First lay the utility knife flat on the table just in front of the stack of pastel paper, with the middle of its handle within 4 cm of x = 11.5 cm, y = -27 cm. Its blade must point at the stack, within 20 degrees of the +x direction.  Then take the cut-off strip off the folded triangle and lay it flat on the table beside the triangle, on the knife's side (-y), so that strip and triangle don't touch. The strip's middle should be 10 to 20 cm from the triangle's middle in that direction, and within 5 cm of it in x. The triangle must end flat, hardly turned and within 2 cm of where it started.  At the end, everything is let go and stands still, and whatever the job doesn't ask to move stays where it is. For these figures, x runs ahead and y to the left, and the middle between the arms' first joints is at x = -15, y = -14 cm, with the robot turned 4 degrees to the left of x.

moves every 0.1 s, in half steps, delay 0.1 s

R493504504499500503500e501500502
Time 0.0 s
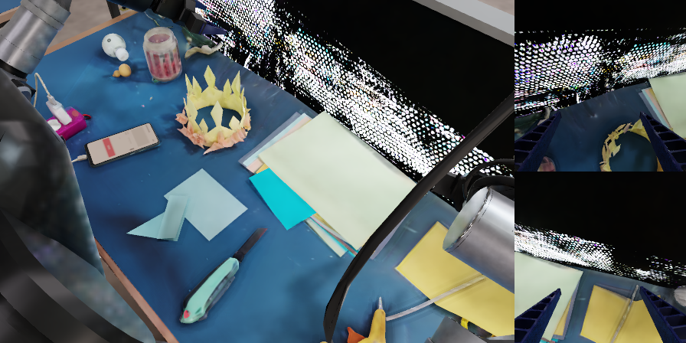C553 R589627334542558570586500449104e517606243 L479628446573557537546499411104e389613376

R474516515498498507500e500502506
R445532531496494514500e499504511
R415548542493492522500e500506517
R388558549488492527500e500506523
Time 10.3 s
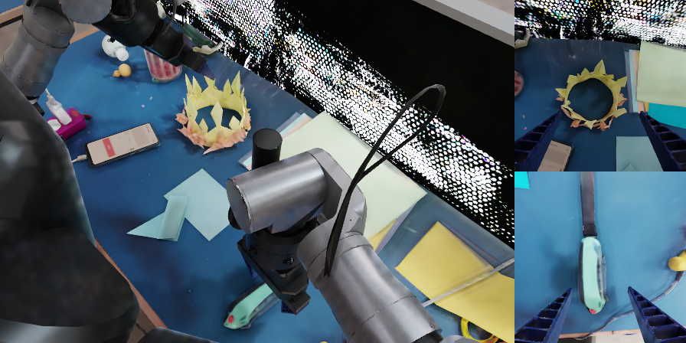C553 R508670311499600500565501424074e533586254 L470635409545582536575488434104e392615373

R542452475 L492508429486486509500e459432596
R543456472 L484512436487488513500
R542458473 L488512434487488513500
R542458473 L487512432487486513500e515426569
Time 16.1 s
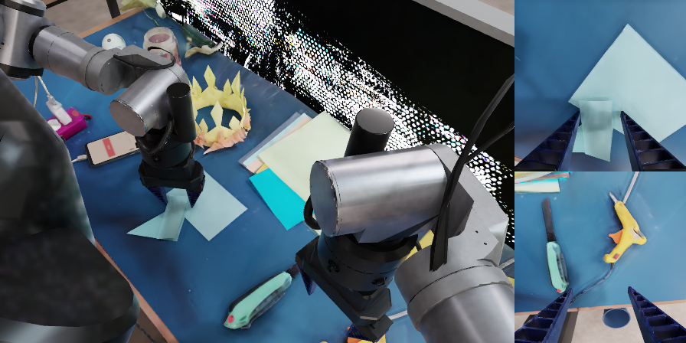C553 R527649297500600501565501424074e537566237 L460683363499600499599501487047e402600390

L503498501502500499494
L502486499502500499494
L501474497500500500494
L501450489499500498504
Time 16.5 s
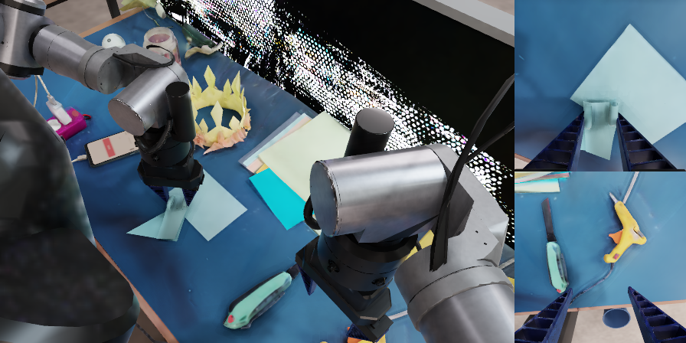C553 R527649297500600501565501424074e537566237 L460681362499600500599501487040e403599391

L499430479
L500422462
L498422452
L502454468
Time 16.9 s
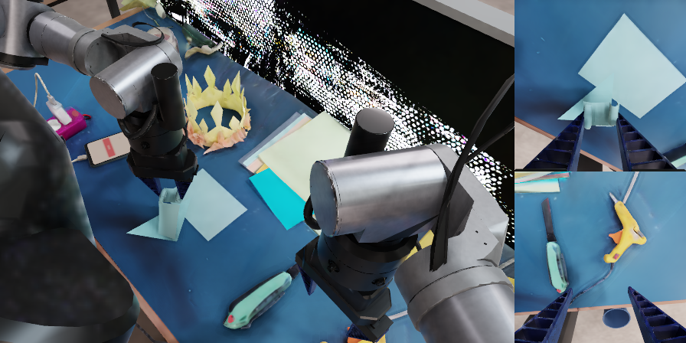C553 R527649297500600501565501424074e537566237 L459666356499600500599501489040e404596393

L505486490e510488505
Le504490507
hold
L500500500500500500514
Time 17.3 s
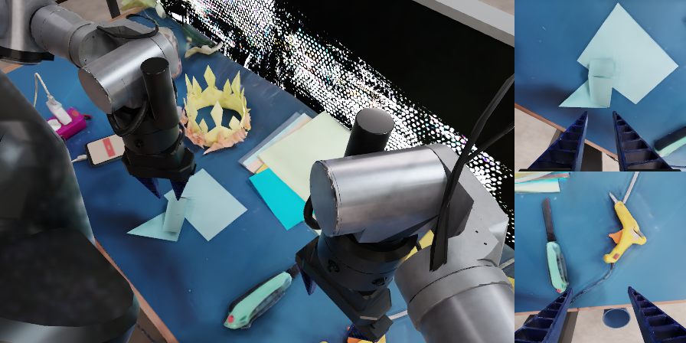C553 R527649297500600501565501424074e537566237 L459664354500600500599500487034e406595393

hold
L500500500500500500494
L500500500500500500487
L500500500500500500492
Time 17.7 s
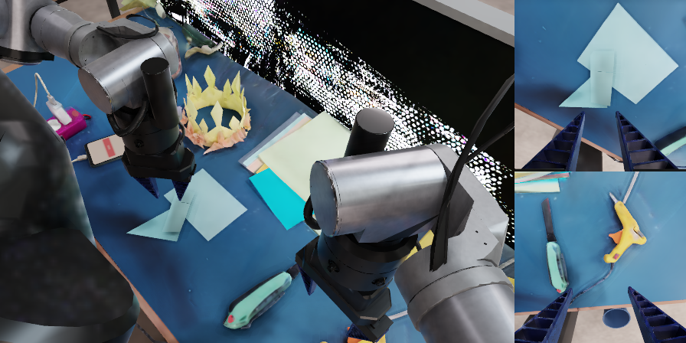C553 R527649297500600501565501424074e537566237 L459664354500600500599500487036e406594393

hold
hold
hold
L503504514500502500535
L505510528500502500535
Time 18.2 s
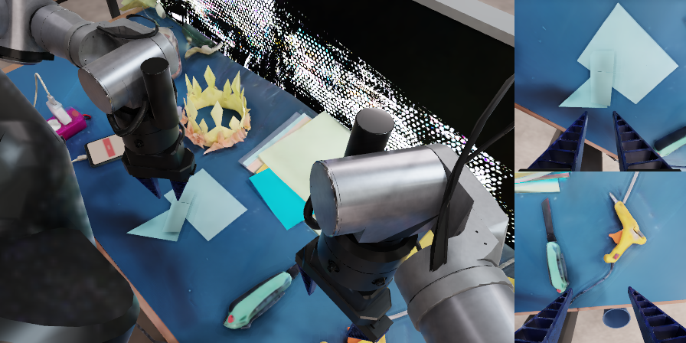C553 R527649297500600501565501424074e537566237 L459664355500600499599500486047e406594394

L509518544500502500522
L509522545500502500505e496480512
L507522538e499482511
L503524522503502501500
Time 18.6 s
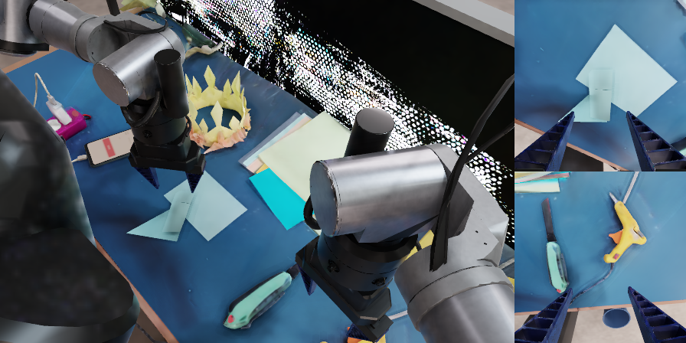C553 R527649297500600501565501424074e537566237 L461668363500600499599500485069e404592396

L501526510
L501524504500502500500
L499522503
L499516503499502503500
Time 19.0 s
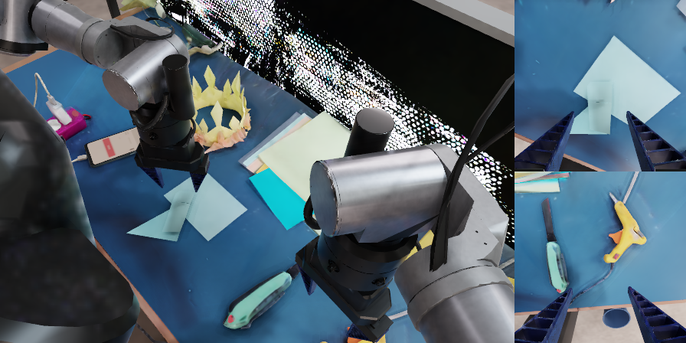C553 R527649297500600501565501424074e537566237 L462672365500600500599500484069e404592395

L498516501
L499516498
L499516498500502500500
L499516498
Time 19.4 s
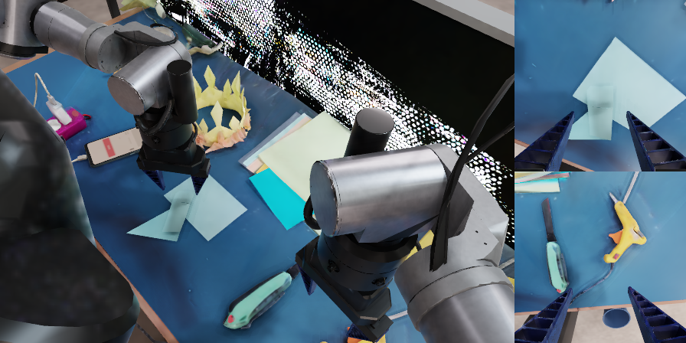C553 R527649297500600501565501424074e537566237 L462675365500600500599500483069e405593395

L499510498
L497504499
hold
hold
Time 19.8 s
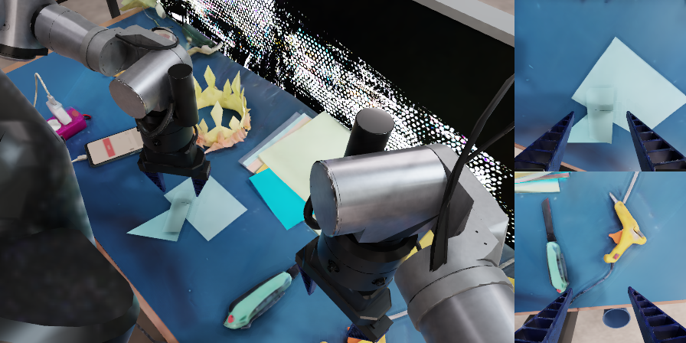C553 R527649297500600501565501424074e537566237 L462676365499600500599501483069e405593394

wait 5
L501506497500502500488
L501512497500502500488
L499514498500500500493
L498514501
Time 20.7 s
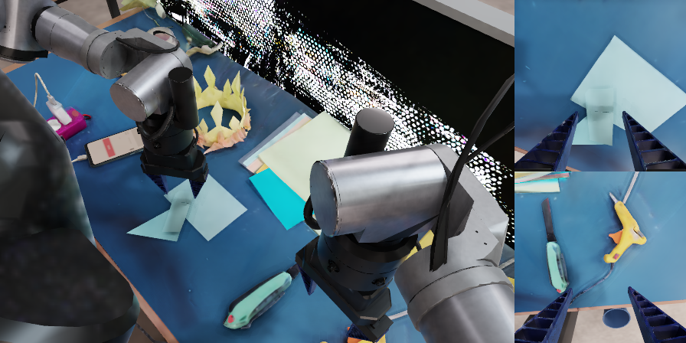C553 R527649297500600501565501424074e537566237 L462678365500600500598500482058e405594394

L497514499
L497512499
L499512498
L500514500
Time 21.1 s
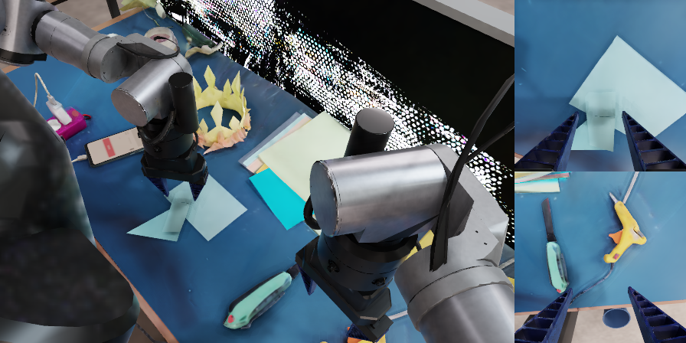C553 R527649297500600501565501424074e537566237 L462680365500600500598500482058e404595393

L500514500
L498512501
L497510499
L497510499
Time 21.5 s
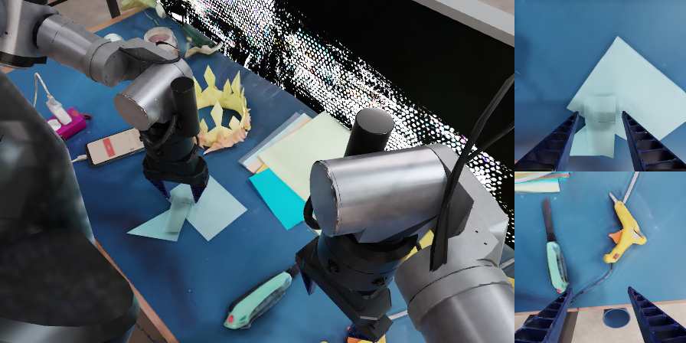C553 R527649297500600501565501424074e537566237 L462683365500600500598500482058e405596393

L499512498
L499512498
L500500500
hold
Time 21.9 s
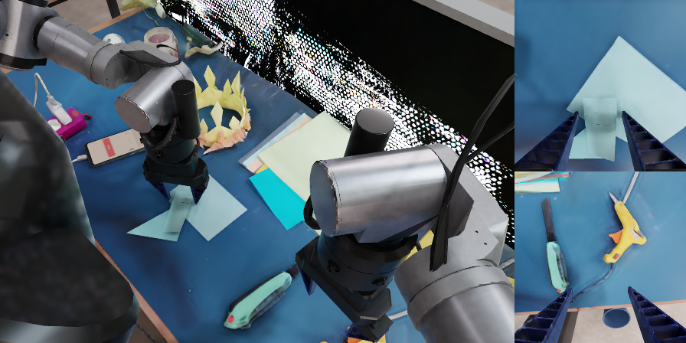C553 R527649297500600501565501424074e537566237 L462684365500600500598500482058e404596393

hold
L500498500
L498496501
L498496501
hold
L500496500
L500496500500500500476
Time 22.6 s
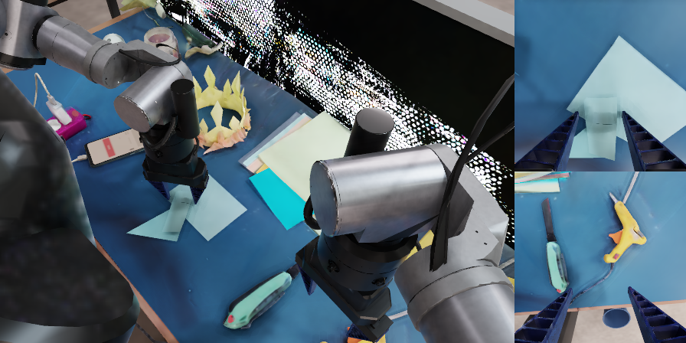C553 R527649297500600501565501424074e537566237 L461683365500600500598500482058e404596393

L500498500500500500476
L500498500500500500487
L500498500500500500495
L500498500500500500495
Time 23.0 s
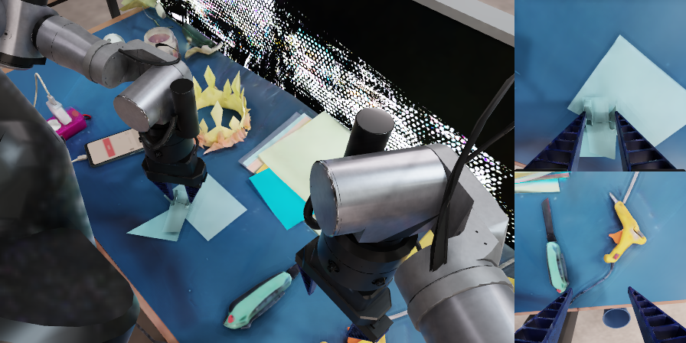C553 R527649297500600501565501424074e537566237 L461683365500600500598500482039e404596393

L500500500500500500495
L500500500500500500505
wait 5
L500488500
L499476498
L501450489
L499432477
L500424462
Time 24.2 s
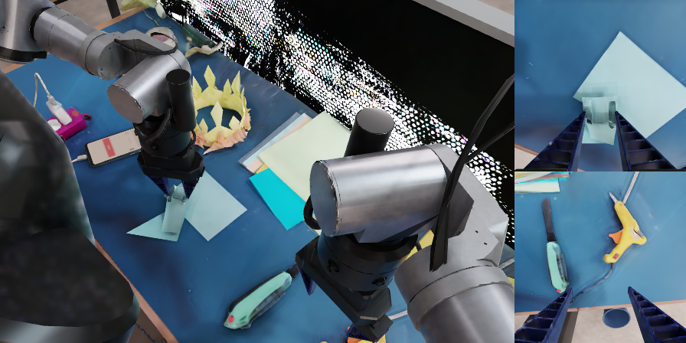C553 R527649297500600501565501424074e537566237 L461674363499600500598501483039e405593394

L494424451
L498456469
L504488488
hold
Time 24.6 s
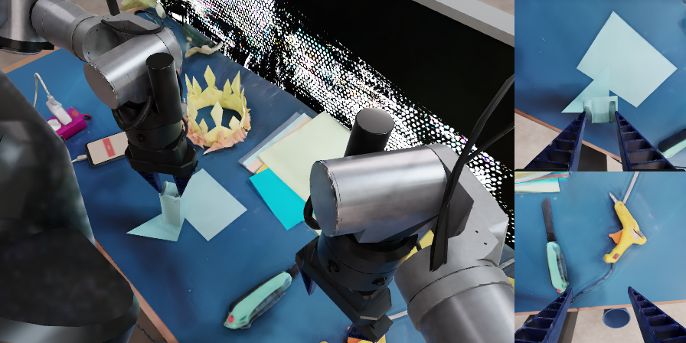C553 R527649297500600501565501424074e537566237 L460664357500600500598500482039e407591395

hold
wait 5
L506500479500508500500
L513498458500516500500
L519498438500518500500
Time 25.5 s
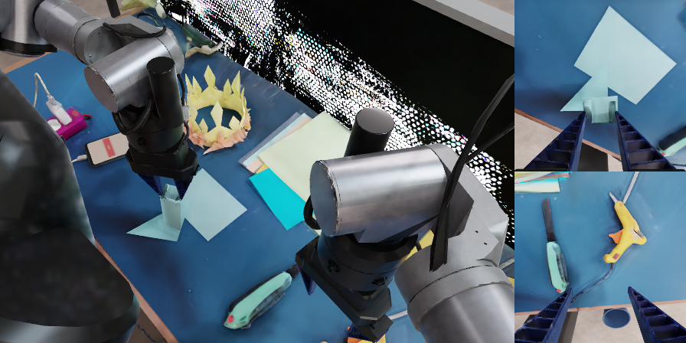C553 R527649297500600501565501424074e537566237 L461664352499600500597500477039e411592394

L520498436500516500500
L517500444500514500500e556488485
L517500445500514500500e558482484
L520498440502516499500
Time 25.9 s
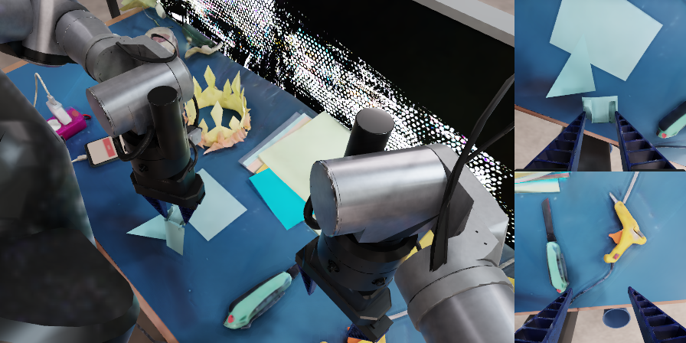C553 R527649297500600501565501424074e537566237 L465664340500600500594500466039e422593389

L519500438500514500500
L522504442500514500500
L528506440500514500500e560488460
L527504442500514500500e559482463
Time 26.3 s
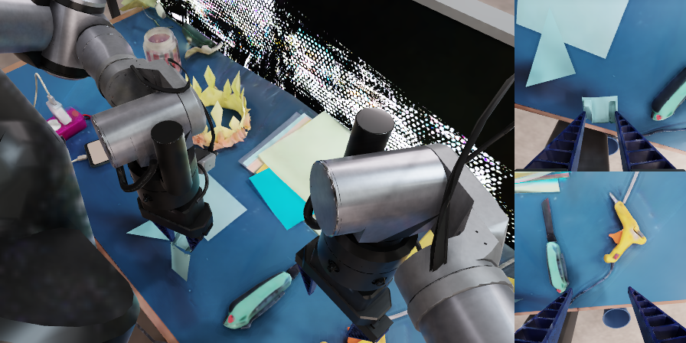C553 R527649297500600501565501424074e537566237 L470664328500600500590500457039e431593383

L535524478503516501500
L543544502501518502500
L532536512501510502500
L520532516500504500500
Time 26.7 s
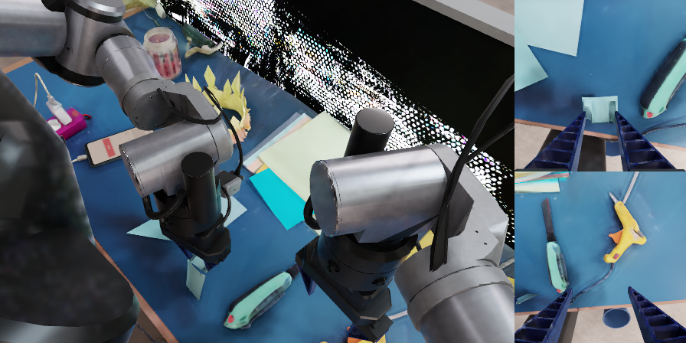C553 R527649297500600501565501424074e537566237 L477669324499600500584501446039e439592377

L515536518500504500500
L511536520500504500500
L507530514
L503518508
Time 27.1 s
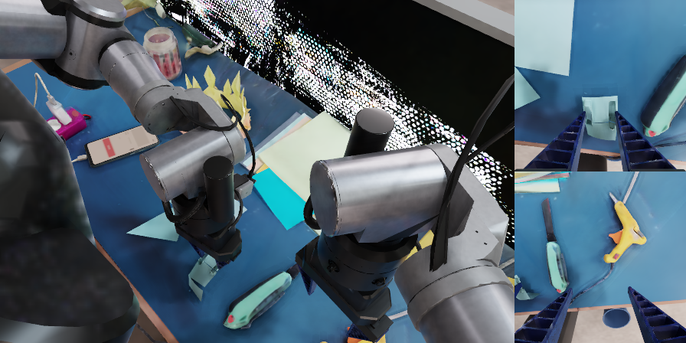C553 R527649297500600501565501424074e537566237 L481676328500600500582500443039e439593376

L499516504
L501518502
L499518503
L501516502
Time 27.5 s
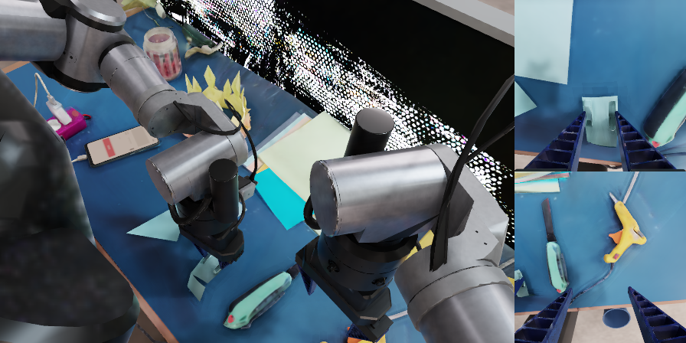C553 R527649297500600501565501424074e537566237 L481679329500600500582500443039e439594376

L501516502
L501516502
L499514503
L497508499
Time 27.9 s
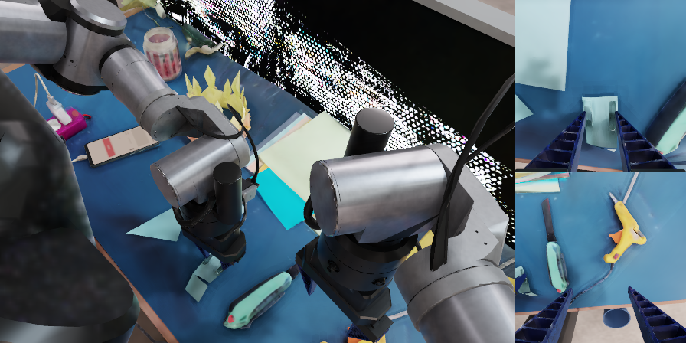C553 R527649297500600501565501424074e537566237 L482682330500600500582500443039e438594375

L497504497e504494501
hold
hold
hold
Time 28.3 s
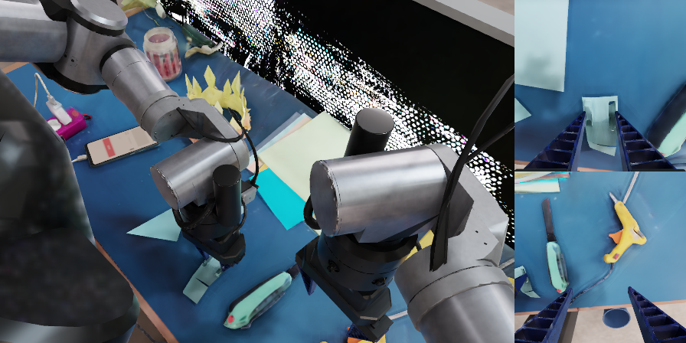C553 R527649297500600501565501424074e537566237 L482683329500600500582500443039e439594375

L500500500500500500525
L500500500500500500525
L500492500500500500515
L500484500
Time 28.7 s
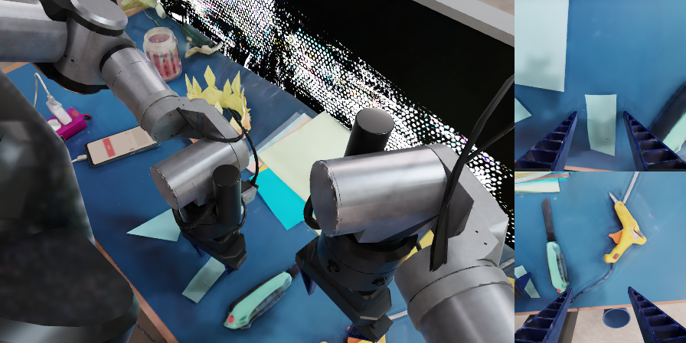C553 R527649297500600501565501424074e537566237 L482682329500600500582500443063e439593376

L501462502
L501446502
L498430518
L491422530
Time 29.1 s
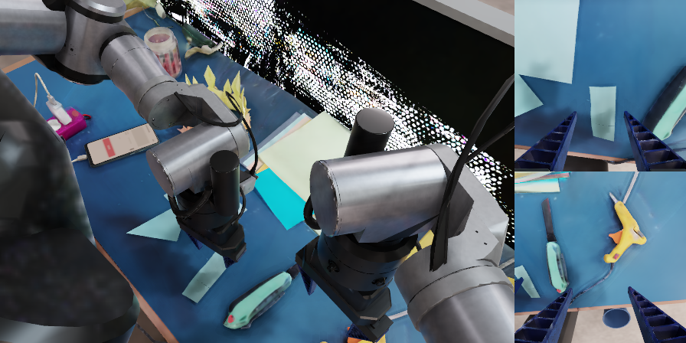C553 R527649297500600501565501424074e537566237 L481672331499600500582501443063e439589379

L493432534
L493446530
L495470516
L499490504
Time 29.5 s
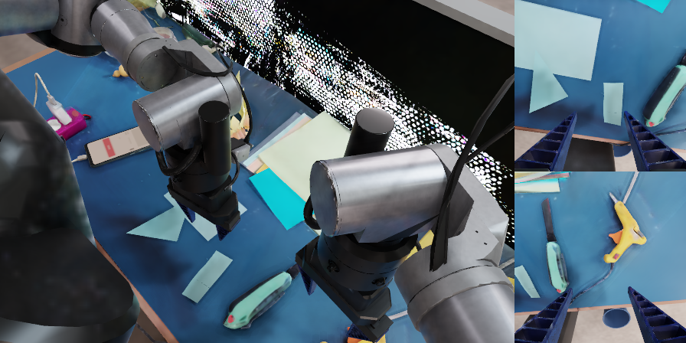C553 R527649297500600501565501424074e537566237 L479662337500600500582501443063e437584385

hold
hold
hold
hold
